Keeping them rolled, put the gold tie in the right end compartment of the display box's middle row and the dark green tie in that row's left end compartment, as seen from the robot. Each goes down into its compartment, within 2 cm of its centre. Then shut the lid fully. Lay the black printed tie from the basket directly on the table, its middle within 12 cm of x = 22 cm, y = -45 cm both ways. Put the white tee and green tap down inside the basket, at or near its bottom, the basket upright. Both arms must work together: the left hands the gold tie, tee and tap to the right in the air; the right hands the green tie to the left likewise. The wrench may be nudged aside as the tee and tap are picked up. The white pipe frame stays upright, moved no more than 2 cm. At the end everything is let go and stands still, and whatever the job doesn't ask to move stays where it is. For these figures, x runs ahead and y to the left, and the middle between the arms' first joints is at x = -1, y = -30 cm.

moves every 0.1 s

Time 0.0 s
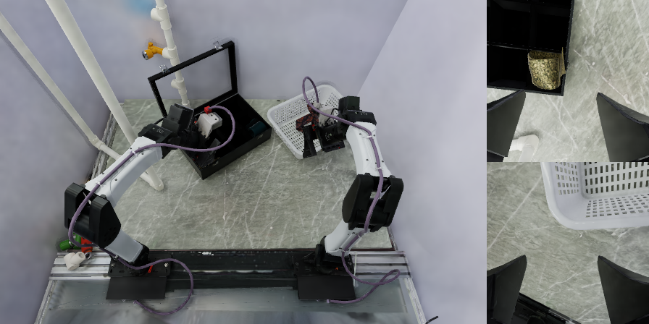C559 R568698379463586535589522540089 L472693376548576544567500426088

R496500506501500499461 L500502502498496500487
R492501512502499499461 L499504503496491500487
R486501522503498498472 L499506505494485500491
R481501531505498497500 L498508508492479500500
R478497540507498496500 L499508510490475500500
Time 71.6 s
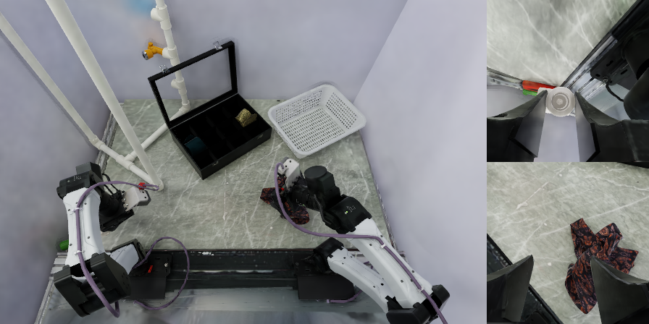C559 R531692334436558550563501578072 L403709316508600503551499414034

R460484503518475520500 L547487520510503486490
R461482503518475520500 L548487520510503486490
R461480503519475520500 L548487520510503485490
R461478502519475521500 L549486521510504484490
R462479500519475521500 L550485520509504482490
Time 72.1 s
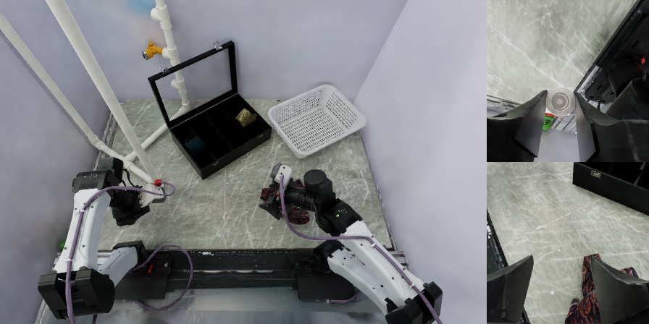C559 R520693334416538539542499591072 L418706320520598507541498409034

R463480500519475521500 L550483520510504481490
R465480500519475520500 L551481520511505479490
R467479499519476520500 L553479519511506476490
R471477498519478519500 L554477518511507475490
R475476497518480517500 L555475518510508473490
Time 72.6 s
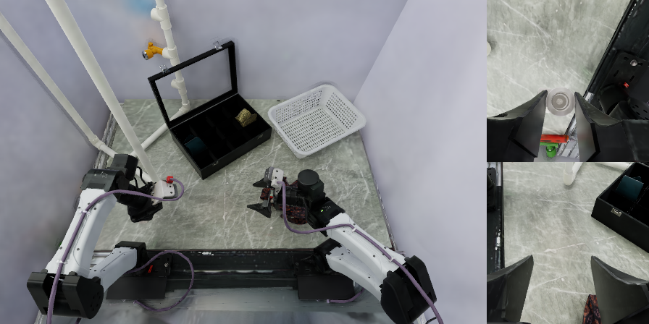C559 R509694335404520522521494598072 L433703323538592508530496405034

R483477496515485514500 L556474517510509473490
R490476496513489511500 L557472517510509472490
R495481495509493508500 L559471517511510471490
R497487496506495505500 L559470517511510470490
R498492496504496503500 L559469517510510470490
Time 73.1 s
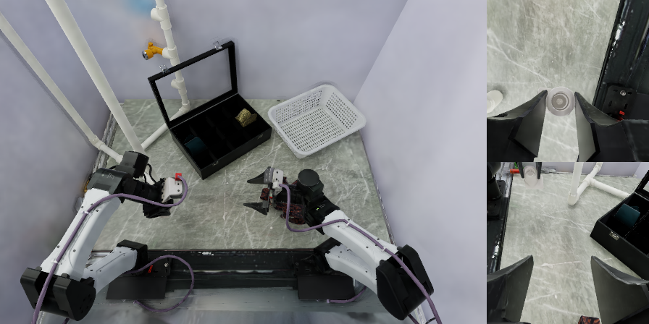C559 R506690335402510516514486598072 L449699326560580508517497401034

R499494496502496503500 L558469515509510471490
R499496497502497502500 L558470514507509471490
R500498498 L559470513506509471490
L558471513505508471490
L556472512503507471490
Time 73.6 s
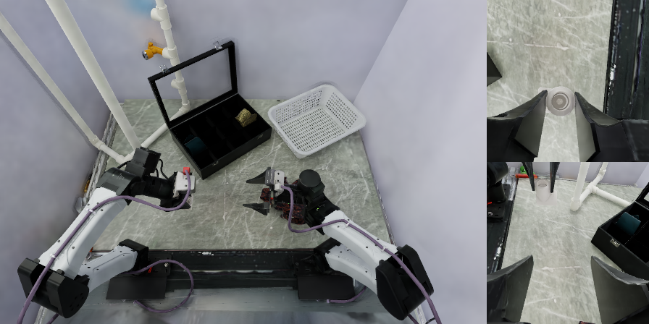C559 R505688334401507512511483598072 L466693330578563505507500400034

R501502501 L555471511502507471490
R500502501 L552470511502507472490
L543471508503506476490
L538472506503506478490
L533473504503506480490
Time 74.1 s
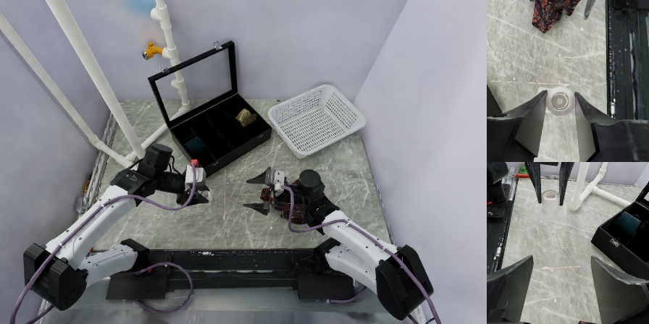C559 R506688334401507512511483598072 L479689333588547502503499400034

L531475503503506482490
L528477502503506483490
L522479500503506486490
L518481499503506487490
L517481498503506488490
